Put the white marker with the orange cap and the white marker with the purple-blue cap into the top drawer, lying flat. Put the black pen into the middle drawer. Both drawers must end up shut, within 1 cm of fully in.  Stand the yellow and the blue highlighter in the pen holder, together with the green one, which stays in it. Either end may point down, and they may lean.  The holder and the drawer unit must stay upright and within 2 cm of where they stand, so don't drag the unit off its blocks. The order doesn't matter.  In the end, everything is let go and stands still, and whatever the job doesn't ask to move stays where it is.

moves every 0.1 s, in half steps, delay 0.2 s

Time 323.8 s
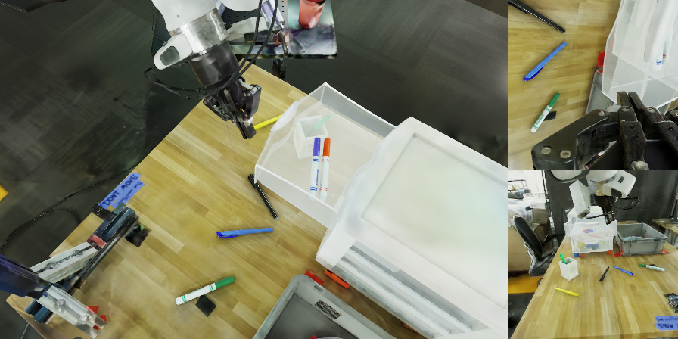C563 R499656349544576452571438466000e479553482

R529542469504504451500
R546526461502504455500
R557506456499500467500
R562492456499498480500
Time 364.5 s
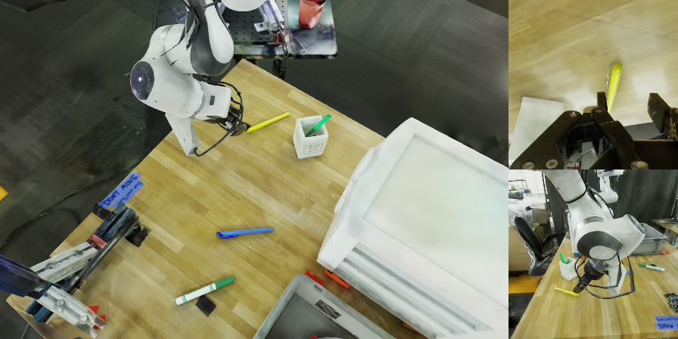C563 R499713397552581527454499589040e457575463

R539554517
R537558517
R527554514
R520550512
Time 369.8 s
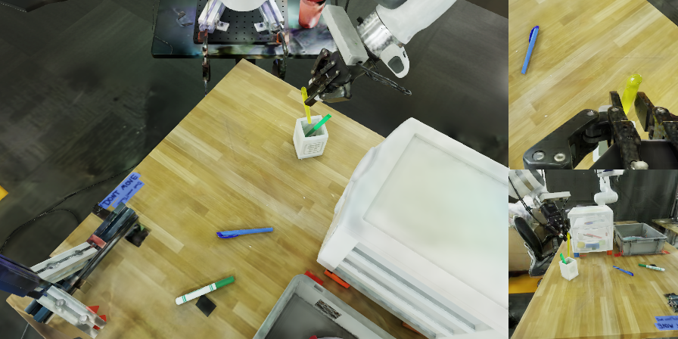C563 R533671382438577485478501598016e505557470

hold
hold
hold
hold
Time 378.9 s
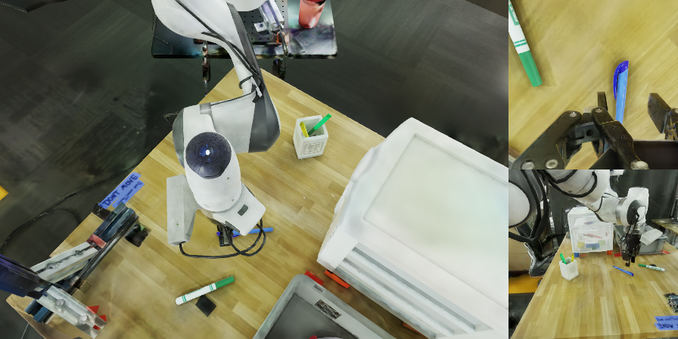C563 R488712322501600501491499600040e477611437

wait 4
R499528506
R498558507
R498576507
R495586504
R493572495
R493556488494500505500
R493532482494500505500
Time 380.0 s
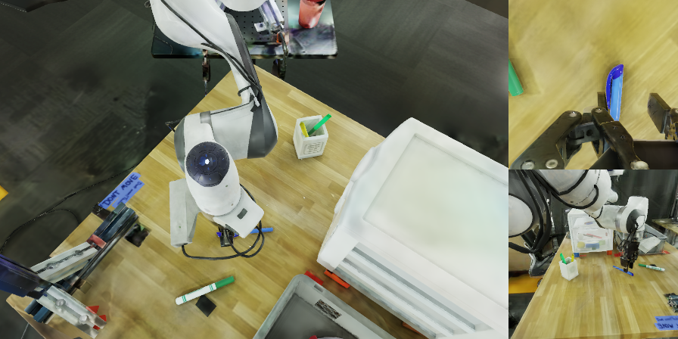C563 R488723325502600504491497600040e477615436

R494514479492498506500
R494506477492498506500
R494504479492498506500
R494504479492498506500
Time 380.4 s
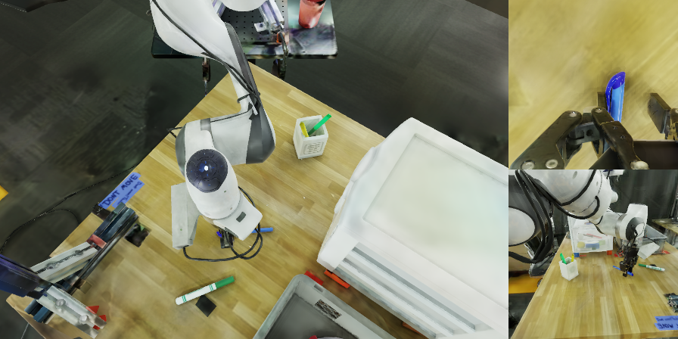C563 R488725325503600504491497600040e477617436

R493506482492500506500
R496506485495500507500
R497504490
R498504494498500501460
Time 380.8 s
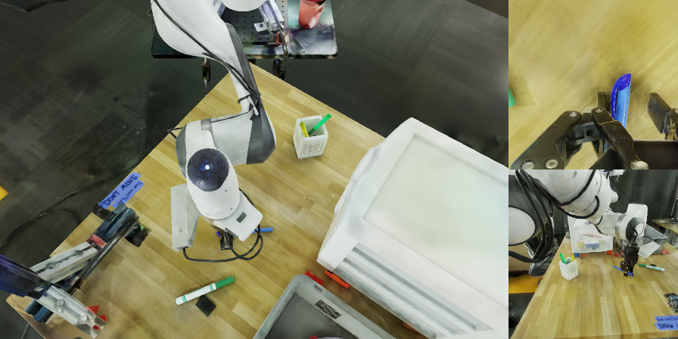C563 R488726324501600501490499600040e477617436

R499502496498502501460
R497502500500502500463
R498500501500502500472
R498502504500502500482
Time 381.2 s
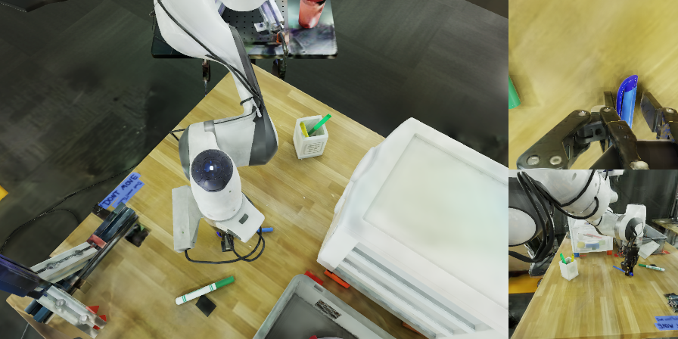C563 R488726322500600500490500599018e478618436

R501500504502502499484
R502468506499500506484
R501436507496496511484
R513394523490492526490
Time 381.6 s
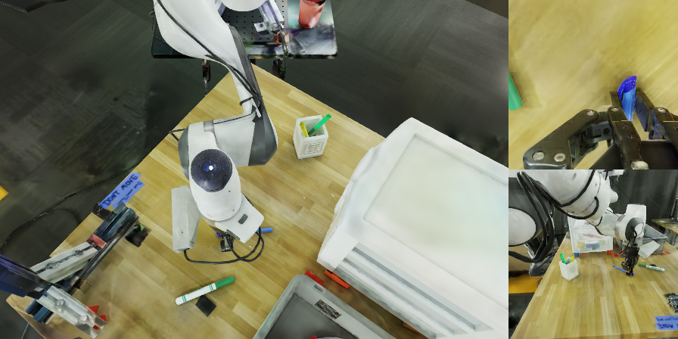C563 R488726322500600500491500600016e478616436

R524360542487486538490
R539344574485484548490
R529380577492488537490
R526386597491490540490
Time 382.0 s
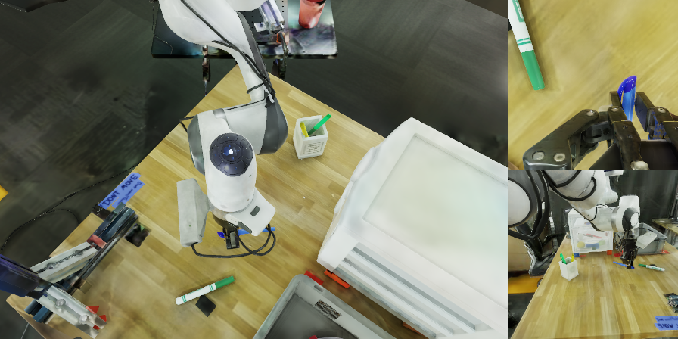C563 R491712320487599491485507599016e480605438

R524392609489488544490
R533386617486486550490
R547378629484486551490
R532406607489490537490
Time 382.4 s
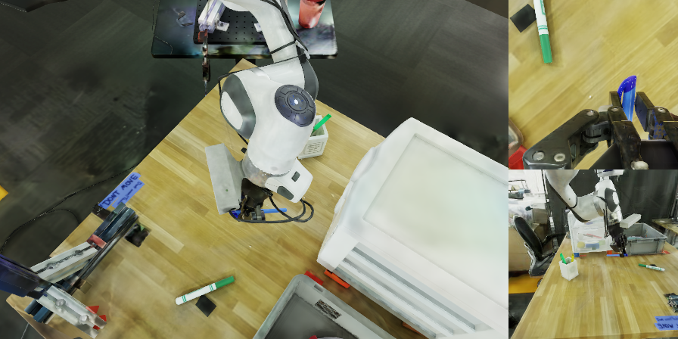C563 R500694330465592482475510596016e488584446

R531404611487490538490
R527404614487490544490
R536398625484490551490
R551392631483490555490
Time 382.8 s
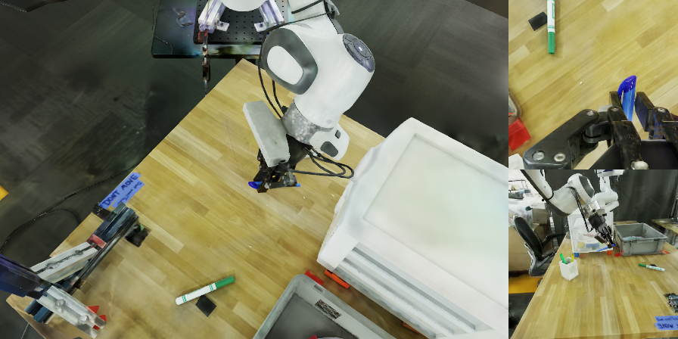C563 R508683339452584473468512594016e497571454

R558390633481488556490
R549400622483490552490
R538412611484490547490
R526426597484492541490
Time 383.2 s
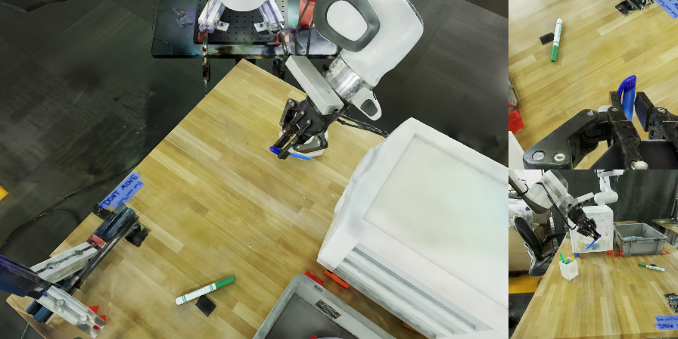C563 R520670354435566462458511590016e506562464

R523434589484492541490
R526438587485492543490
R524444578486492540490
R531450577484492544490
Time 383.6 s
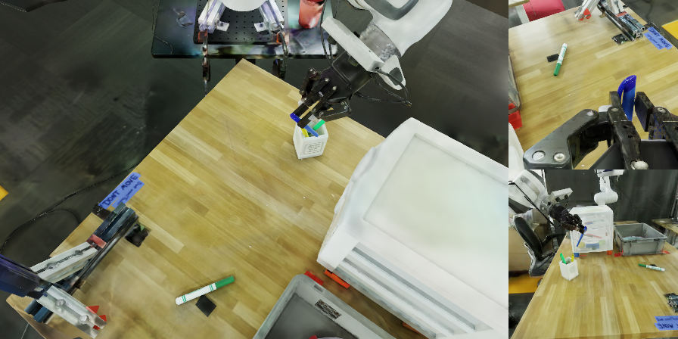C563 R528661367425548454451508587016e513558471

R534452578482490548490
R530470569480488552490
R525490557480488552490
R513522538486492537490
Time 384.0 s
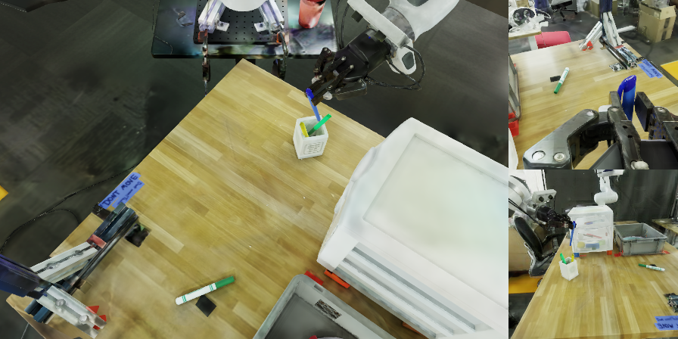C563 R535656376420526446445504583016e520560471

R500542523490498523490
R492544512496502514490
R488528504496502508490
R493518503498502507490
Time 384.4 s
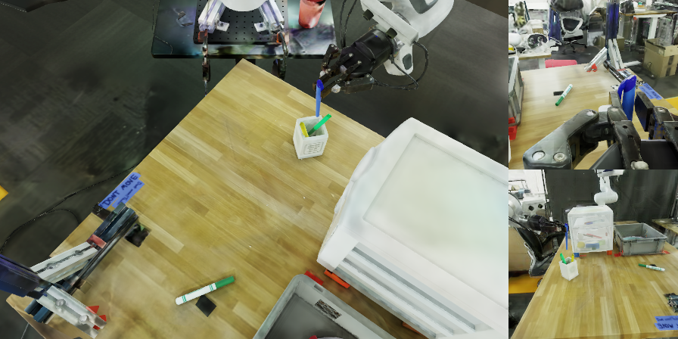C563 R538662380420515442441501581016e524563469

R497510505497502505490
R498508507497504505490
R498508507497504505490
R498508507497504505490
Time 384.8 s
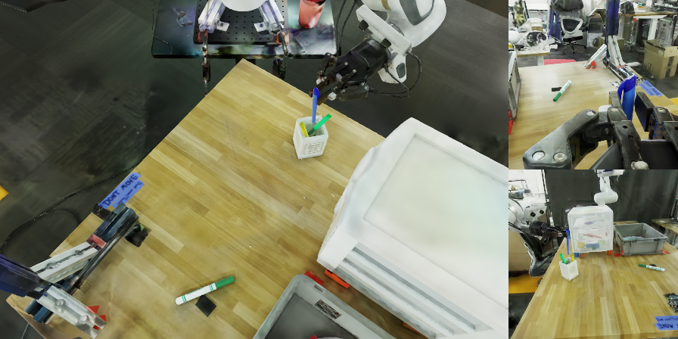C563 R537666380420515442441500581016e526566466

R498508507497502505490
R498508507497502505490
R497502505497502505490
R497496505498502507490
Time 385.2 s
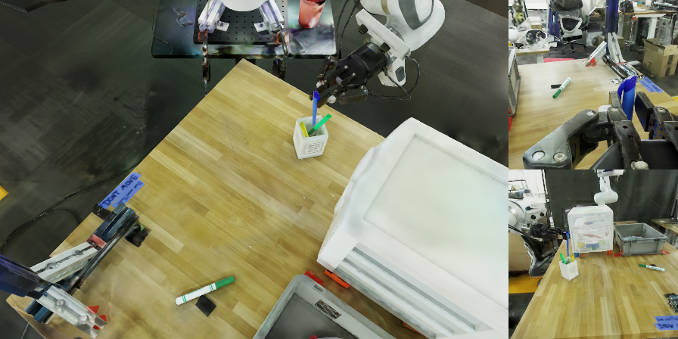C563 R538670380420515442441501581016e527568464

R494492505498502507490
R494488505497502505490
R494486505497502505490
R495486507497502505490
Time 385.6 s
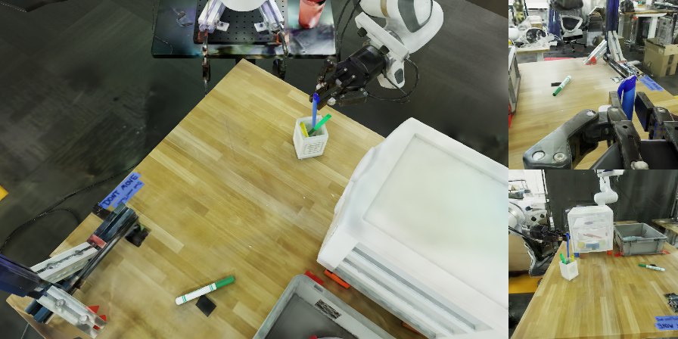C563 R538671380420515442441500581016e527569464

R497490505
R498494504
R500498503
hold
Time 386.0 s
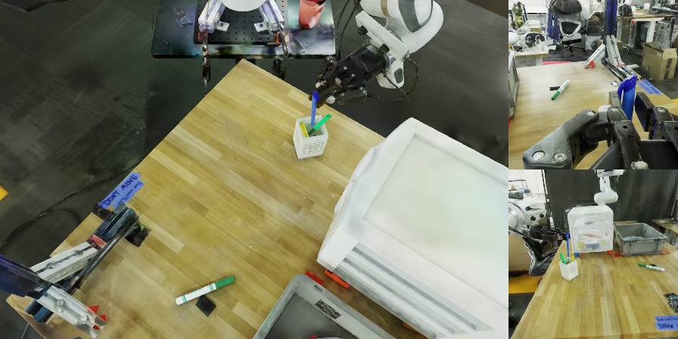C563 R537669380419512442442500581016e527569464

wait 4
R501516502
R503530503
R505544503
R508552501
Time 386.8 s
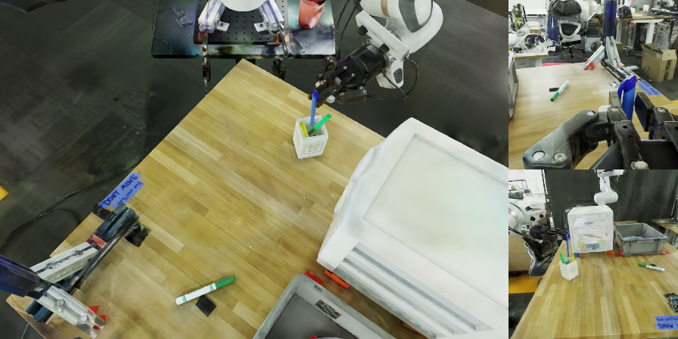C563 R537671381419512442442500582016e528570463

R514556499
R520556497
R522558495
R519560495
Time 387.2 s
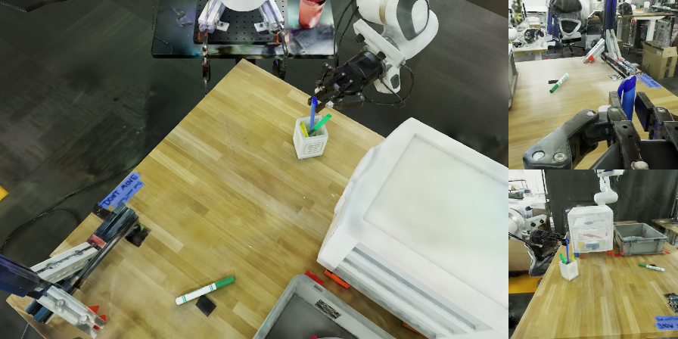C563 R538678382419513442442500581016e530574460

R513544494
R509540495
R506536495
R506532495
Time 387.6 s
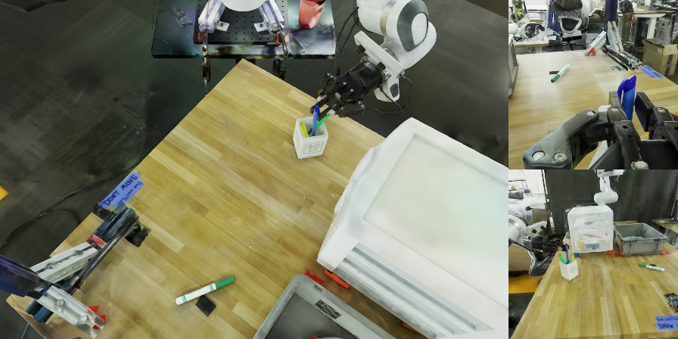C563 R541687382419513442442500581016e534580457

R505528496
R505522496
R505518496
R505516496
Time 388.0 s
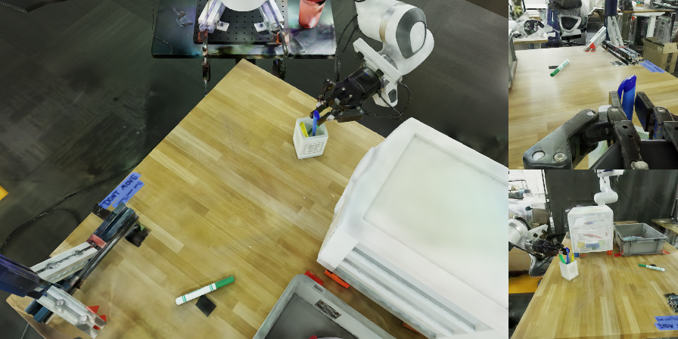C563 R541691382419513442442500581016e535583455

R505516496
R504518499
R503514497
R503508497
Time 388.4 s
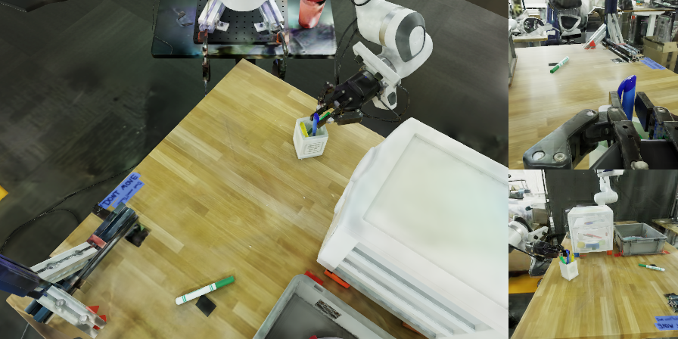C563 R541693382419513443442500582016e536585455

R502504496
R502500496
R502498496
R502498496500500500516
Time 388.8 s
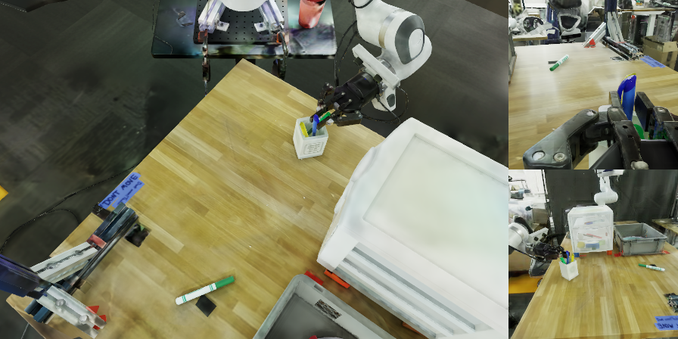C563 R541694382419512443442500582016e536587454

R502500499500500500516
R502500499501500502516
R501502502501500502509
hold
